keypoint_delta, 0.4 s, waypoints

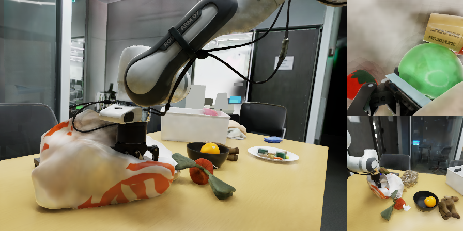R -97 260 577, 0 100 0, 95 0 30, 78. Camera 296, 1 12 99, 100 -8 0

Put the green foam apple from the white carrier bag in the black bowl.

R517355520539501512464500483
